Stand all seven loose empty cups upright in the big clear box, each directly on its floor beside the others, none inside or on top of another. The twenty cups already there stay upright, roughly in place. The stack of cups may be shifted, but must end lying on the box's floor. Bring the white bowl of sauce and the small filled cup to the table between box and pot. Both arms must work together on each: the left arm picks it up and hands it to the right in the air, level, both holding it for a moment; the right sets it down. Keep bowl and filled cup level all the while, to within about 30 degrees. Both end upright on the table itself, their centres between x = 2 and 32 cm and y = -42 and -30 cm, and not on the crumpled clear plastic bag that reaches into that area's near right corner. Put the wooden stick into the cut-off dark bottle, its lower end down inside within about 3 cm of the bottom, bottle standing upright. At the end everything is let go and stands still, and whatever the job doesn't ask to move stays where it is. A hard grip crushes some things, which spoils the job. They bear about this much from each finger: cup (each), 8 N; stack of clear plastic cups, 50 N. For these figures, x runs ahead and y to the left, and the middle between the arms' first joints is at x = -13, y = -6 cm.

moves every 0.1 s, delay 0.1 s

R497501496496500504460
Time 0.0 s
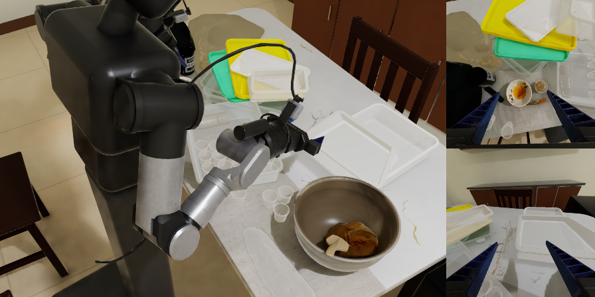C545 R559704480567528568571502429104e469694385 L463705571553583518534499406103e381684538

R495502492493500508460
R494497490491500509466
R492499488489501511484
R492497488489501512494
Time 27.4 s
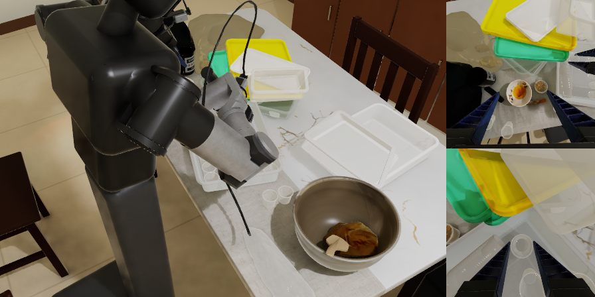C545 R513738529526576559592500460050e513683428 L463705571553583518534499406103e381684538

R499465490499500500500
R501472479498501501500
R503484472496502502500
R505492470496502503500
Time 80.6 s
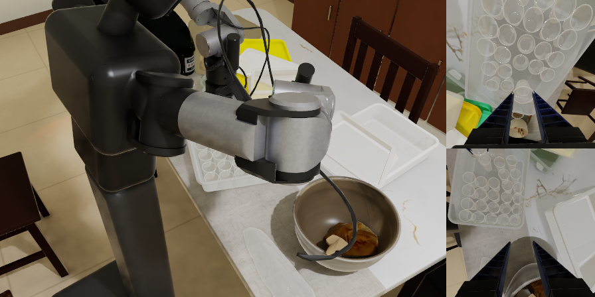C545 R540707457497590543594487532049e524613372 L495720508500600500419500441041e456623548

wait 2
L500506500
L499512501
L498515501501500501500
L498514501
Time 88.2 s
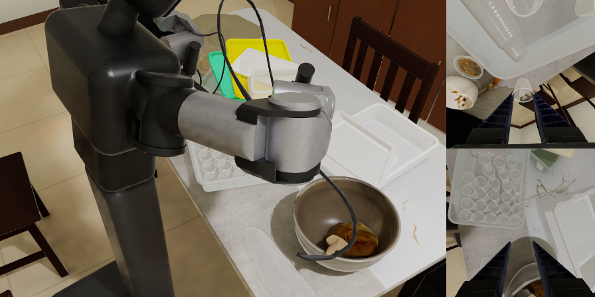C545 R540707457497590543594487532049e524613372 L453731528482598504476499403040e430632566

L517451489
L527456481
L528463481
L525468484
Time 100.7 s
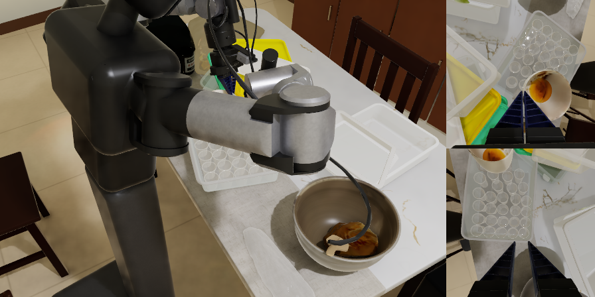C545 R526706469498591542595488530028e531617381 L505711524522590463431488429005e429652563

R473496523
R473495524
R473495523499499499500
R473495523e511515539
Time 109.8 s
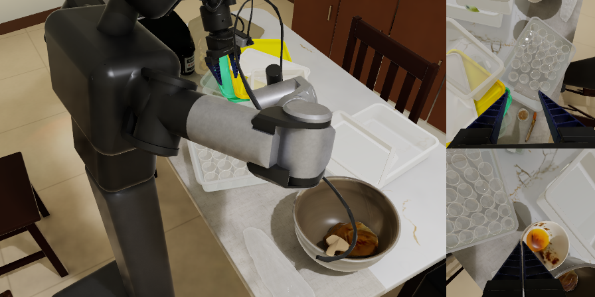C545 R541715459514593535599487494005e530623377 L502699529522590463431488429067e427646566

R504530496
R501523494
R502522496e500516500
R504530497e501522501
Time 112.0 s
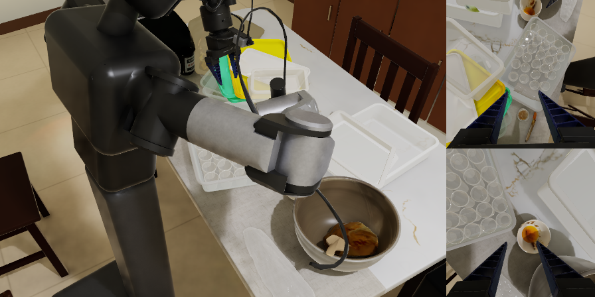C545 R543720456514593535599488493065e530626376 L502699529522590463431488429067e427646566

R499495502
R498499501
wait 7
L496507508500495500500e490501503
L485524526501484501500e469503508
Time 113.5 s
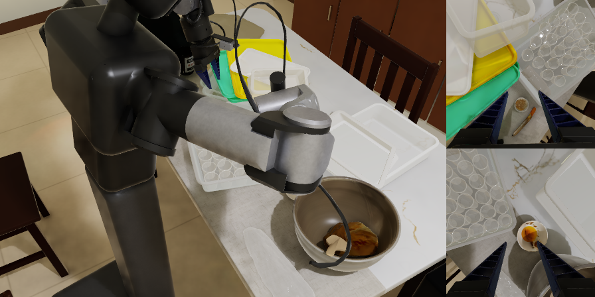C545 R543718457514592535599487493066e529624376 L491713545531592476460490409067e407645569

L458522512501488504500e467486498
L483509504500496501500e487494499
L496502500
hold
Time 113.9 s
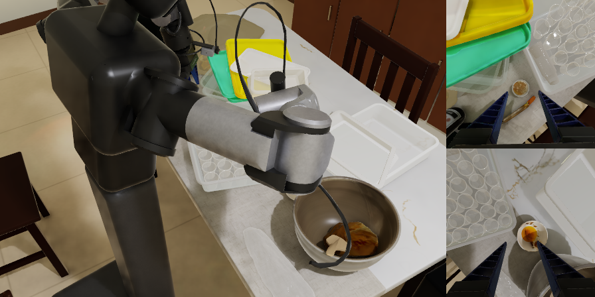C545 R543718457514592535599487493066e529624376 L474724552532594484481490402067e391641568

hold
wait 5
L499506500
L498512500
L497516500
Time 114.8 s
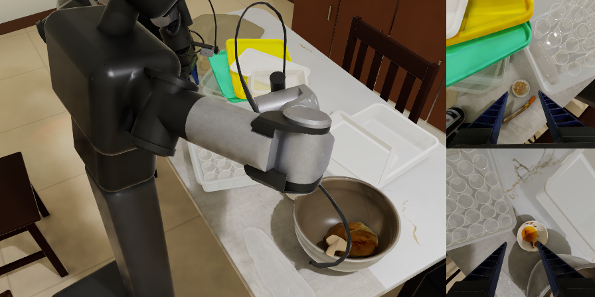C545 R543718457514592535599487493066e529624376 L474725552532593484480490402067e391641568

L498513500
L498513500501500501500
L498514500
L497515499
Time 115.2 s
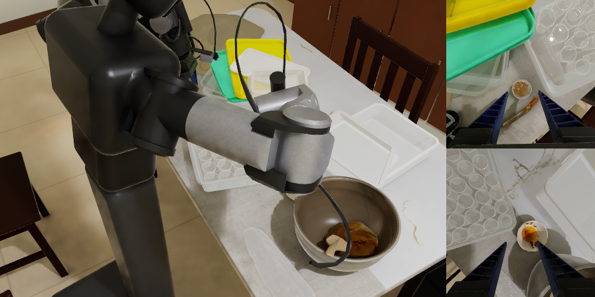C545 R543718457514592535599487493066e529624376 L473730552532594485480491402067e391644568

L497513500
L498513500
L498515501
L497516500
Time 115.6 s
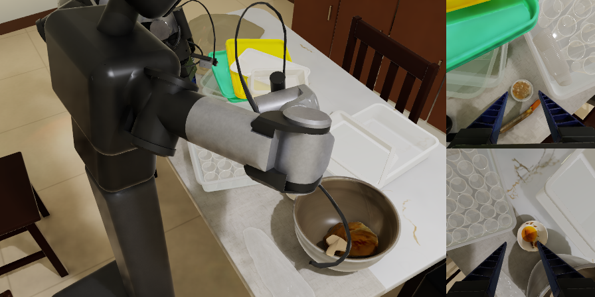C545 R543718457514592535599487493066e529624376 L472736553531594485480491402067e391646567

L498512500
L499511500
L500513500
L499511499
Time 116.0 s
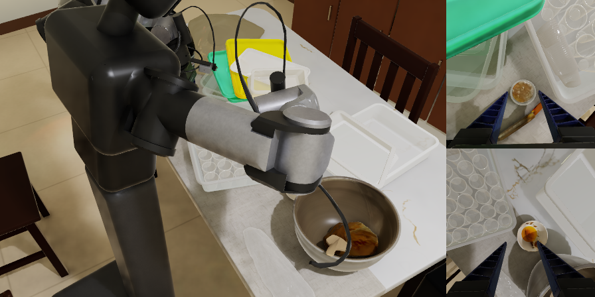C545 R543718457514592535599487493066e529624376 L472740553532594485480491402067e391649567

L499505500500500501495
L500501500500500500495
L501500500500500500495
L500500500500500500495
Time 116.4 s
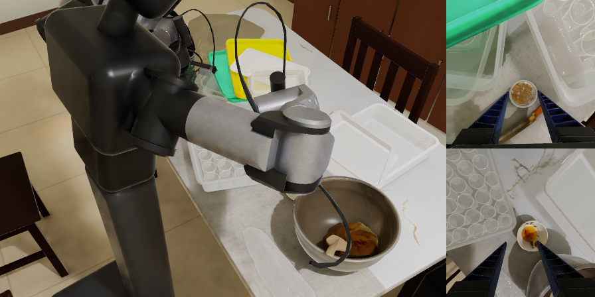C545 R543718457514592535599487493066e529624376 L472743553531594485481491402062e392650566

L500500500500500500495
L500500500500500500495
L500500500500500500495
L500500500500500500495
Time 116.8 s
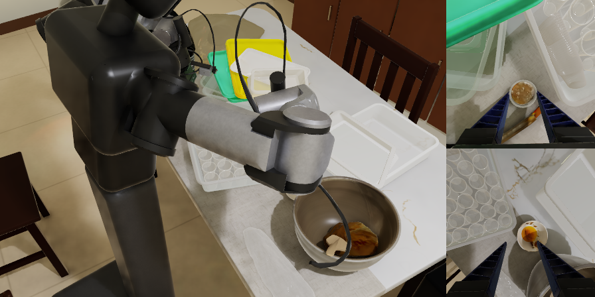C545 R543718457514592535599487493066e529624376 L472743553531594485481491402056e392650566

L500500500500500500495
hold
hold
hold
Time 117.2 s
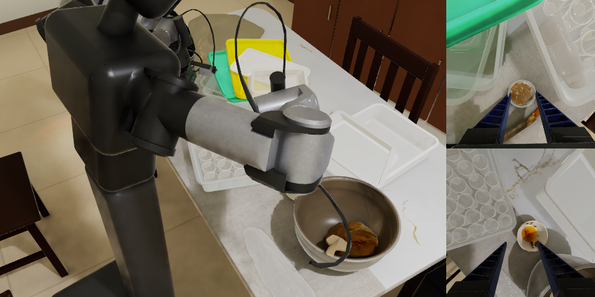C545 R543718457514592535599487493066e529624376 L472743553531594485481491402052e392650566

hold
L500500500500500500495
L500500500500500500495
L500500500500500500495
L500500500500500500508
hold
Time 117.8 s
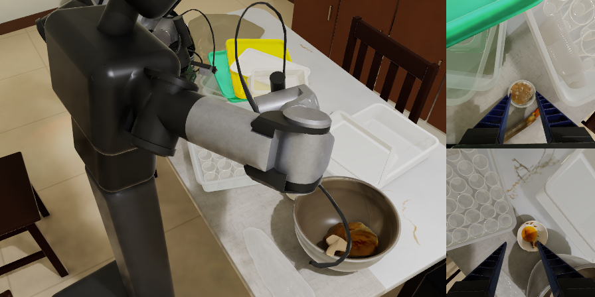C545 R543718457514592535599487493066e529624376 L472743553531594485481491402052e392650566

L500486500500497500500
L500471500500494500500
L497466498500489499500
L492470496500485499500
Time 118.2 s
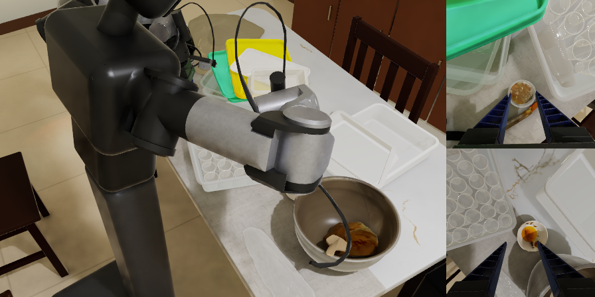C545 R543718457514592535599487493066e529624376 L471735553532594487489490401052e390646567

L486478494501485500500
L484483493501484500500
L483487493500486500500
L486488494500489500500
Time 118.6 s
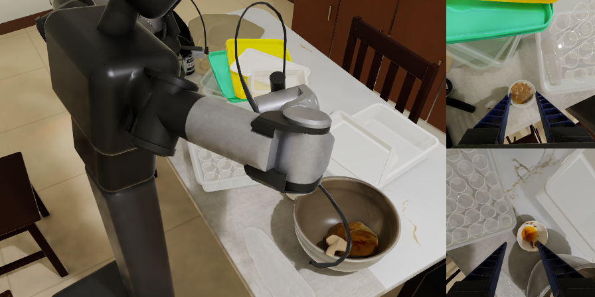C545 R543718457514592535599487493066e529624376 L466726551534594496513491401052e384637567

L493494497500495500500
L498498498
hold
hold
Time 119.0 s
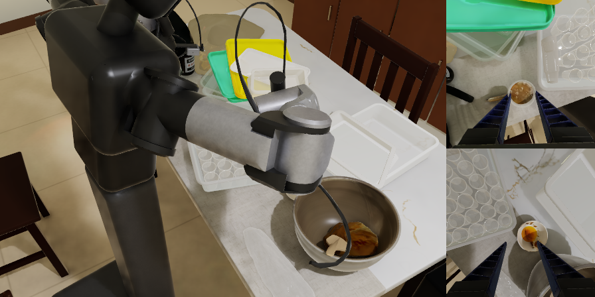C545 R543718457514592535599487493066e529624376 L463724550535594499520491402052e382633566

hold
R491500510504498501515
R483501521509497502515
R478502525512496503508
R476502525512495503500
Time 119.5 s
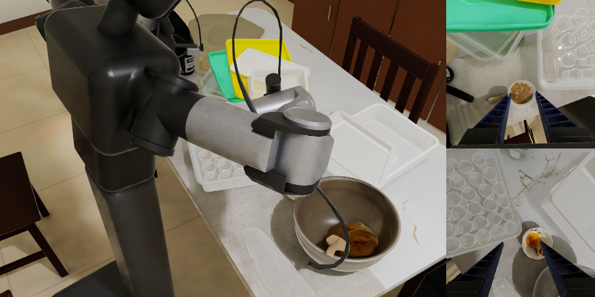C545 R538717463511589544599490495080e529625376 L463724550535594499520491402052e382633566

R485502513506497502500
R485502514507498502500
R480501523511496502500
R484502514507497502500
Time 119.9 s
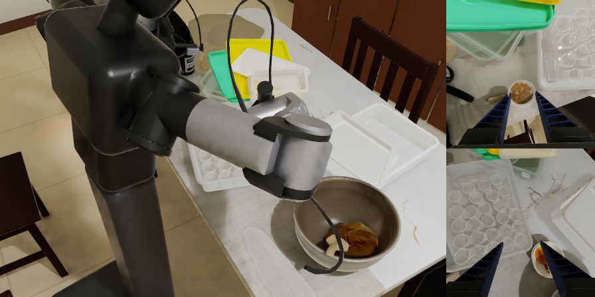C545 R531717472506582557600493499080e529628375 L463724550535594499520491402052e382633566

R485502514507498502500
R480501523511496502500
R474502525512495503500
R475502524512496503500
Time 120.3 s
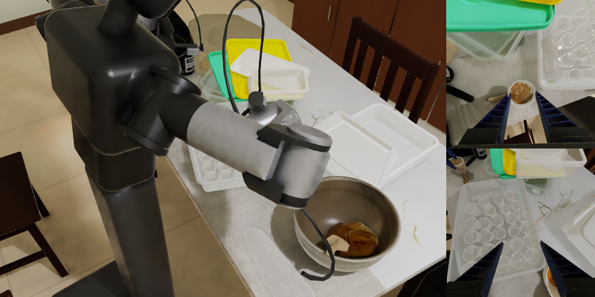C545 R523717481501573568600495504080e529634376 L463724550535594499520491402052e382633566

R486502513507498502500
R486502512506498502500
R480501520510496502500
R485502513507498502500e494522498
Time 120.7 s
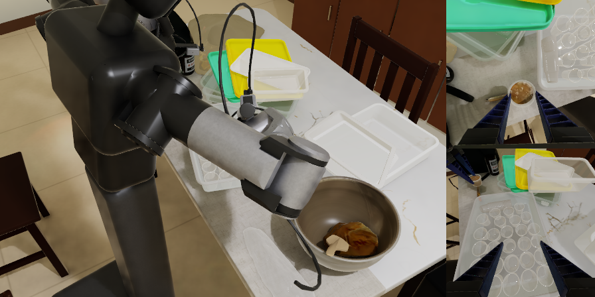C545 R516717487496565576600497508080e529641376 L463724550535594499520491402052e382633566

R486504512505499502500e492524499
R479503519508497502500
R473503521509497502500
R473503520508498502500
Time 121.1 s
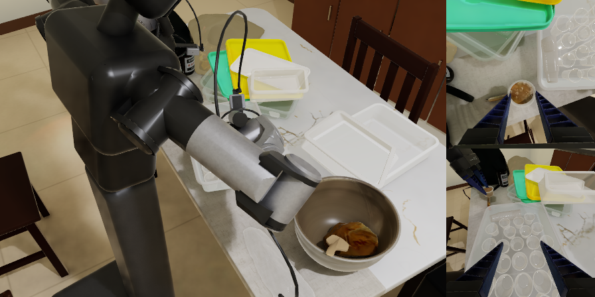C545 R507718495490555583599499513080e526652377 L463724550535594499520491402052e382633566

R485503510504499501500
R485503510504499501500
R477503517507498501500
R483503511504498501500
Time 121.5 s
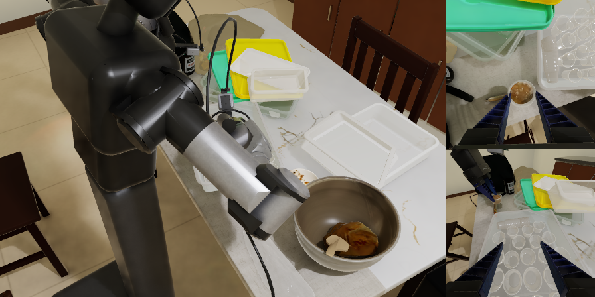C545 R497718503486545588599499516080e521664379 L463724550535594499520491402052e382633566

R484505509503499501500
R476503515506498501500
R482503509504498502500
R483504509504499501500
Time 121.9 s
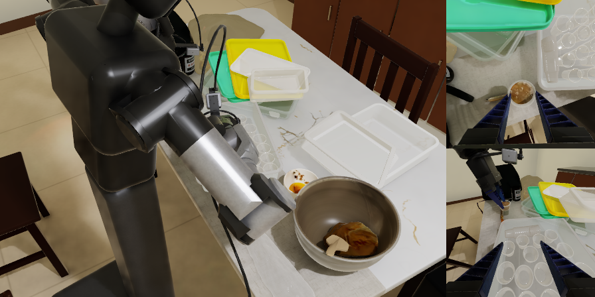C545 R488719508483538591598500519080e516673382 L463724550535594499520491402052e382633566

R476504515507498501500
R482504509504498502500
R485506510503499501500
R477504518507498501500
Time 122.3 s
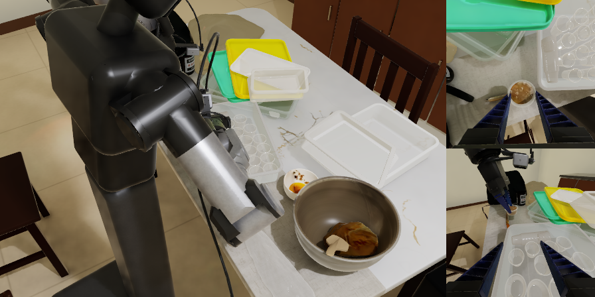C545 R480719513480531593598500521080e510680385 L463724550535594499520491402052e382633566

R474506523506497502500
R479508525504498501500
R483506529
R486507530
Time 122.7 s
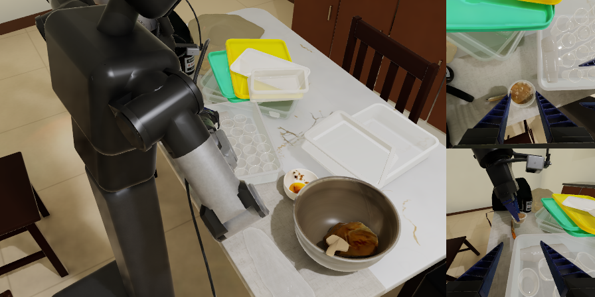C545 R471720523476523594597500524080e504688394 L463724550535594499520491402052e382633566

R490506533
R492507533
R496505519
R496505517
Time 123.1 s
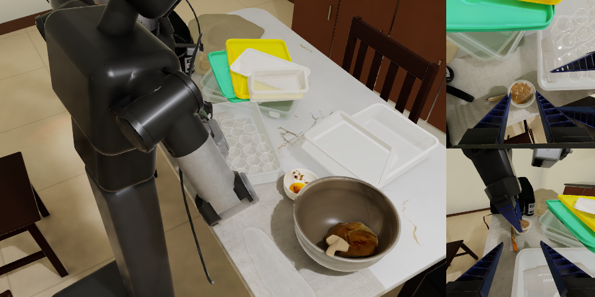C545 R466722536476522595597500524080e500692405 L463724550535594499520491402052e382633566

R495505522
R496503517
R498504513
R497504514
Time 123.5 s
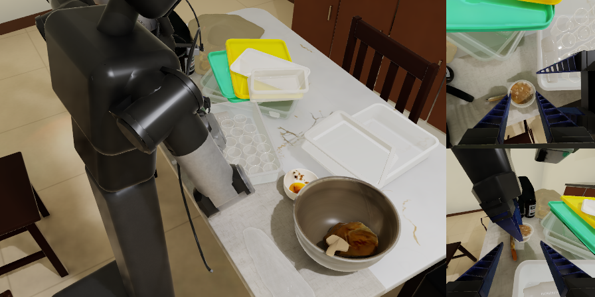C545 R464723544476522595597500524080e498694413 L463724550535594499520491402052e382633566

R497503513
R499503507
R499502506
R498502507
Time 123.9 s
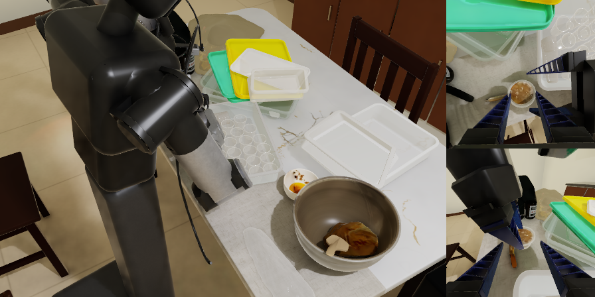C545 R463723548476522595597500524080e497694418 L463724550535594499520491402052e382633566

R498501507
R499502506
R500502507
R500502507
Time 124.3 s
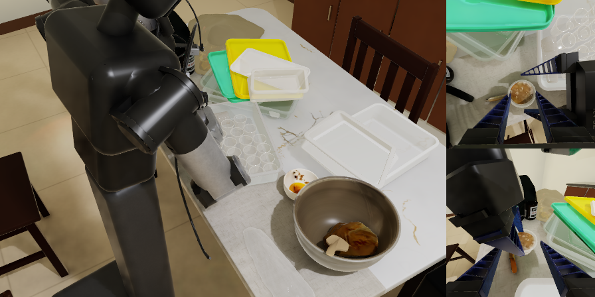C545 R462723551476522594597500524080e496694421 L463724550535594499520491402052e382633566

R500501505
hold
hold
hold
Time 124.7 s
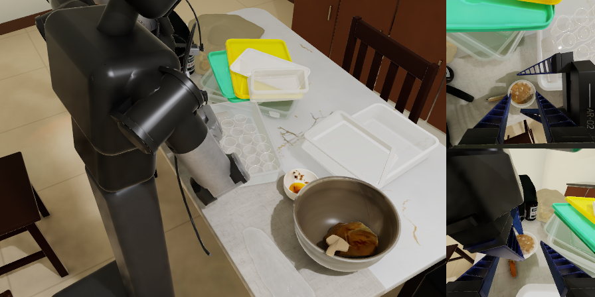C545 R462724553476523594597500524080e496694423 L463724550535594499520491402052e382633566

hold
R501500499500500500495
R501499499501500500495
R501499499501500500495
R500501499500500500495
R500502499500500500495
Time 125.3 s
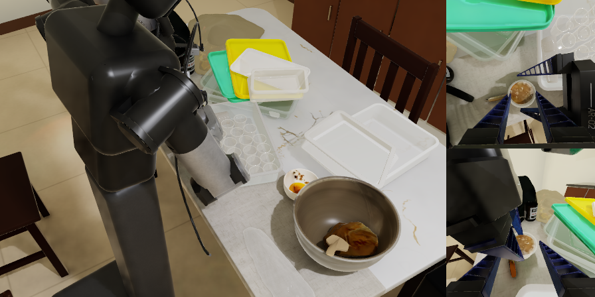C545 R462723553476522595597500525074e496694422 L463724550535594499520491402052e382633566

R500501499500500500495
R501501499499500499495
R500501499500500499495
R499499500501500500495
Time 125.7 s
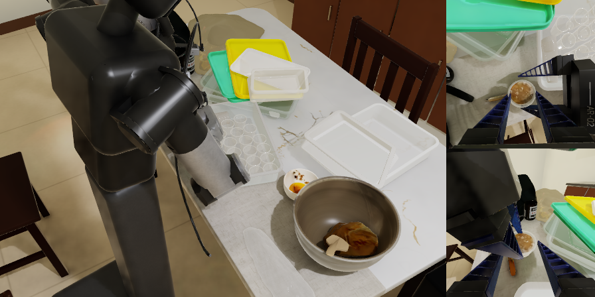C545 R463724552476522595597500524068e496694422 L463724550535594499520491402052e382633566

R500500500500500500495
R500500500500500500495
R500500500500500500495
R500500500500500500495
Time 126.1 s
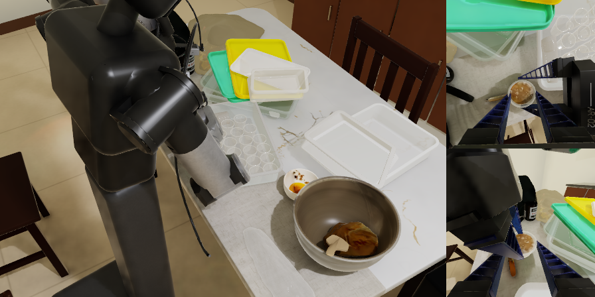C545 R462723552476522595597499524061e496694422 L463724550535594499520491402052e382633566

R500500500500500500495
R500500500500500500495
R500500500500500500495
R500500500500500500495
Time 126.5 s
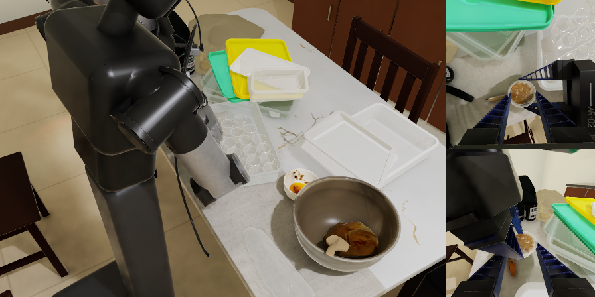C545 R462723552476522595597499524055e496694422 L463724550535594499520491402052e382633566

R500500500500500500495
R500500500500500500495
R500500500500500500495
R500500500500500500495
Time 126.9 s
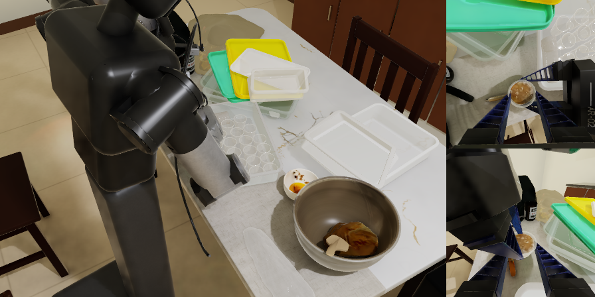C545 R462723552476522595597499524051e496694422 L463724550535594499520491402052e382633566

R500500500500500500495
R500500500500500500508
hold
hold
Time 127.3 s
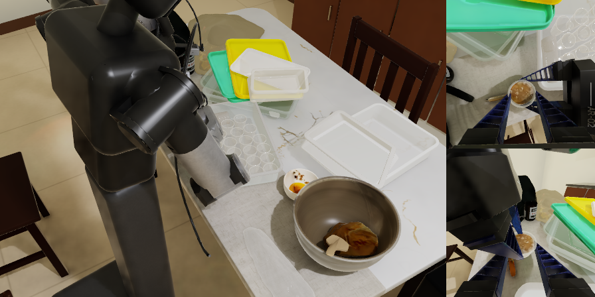C545 R462723552476522595597499524051e496694422 L463724550535594499520491402052e382633566

hold
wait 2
L500500500500500500515
L500500500500500500515
L500500500500500500509
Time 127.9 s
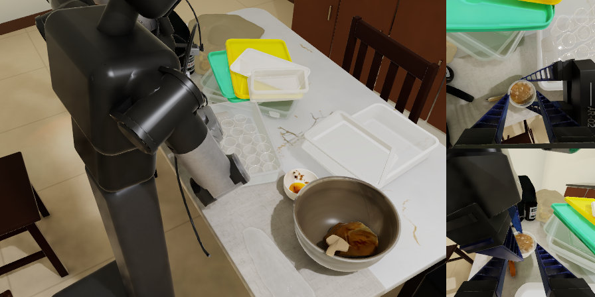C545 R462723552476522595597499524051e496694422 L463724550535594499520491402061e382633566

hold
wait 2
L500490501
L499479501
L500475507
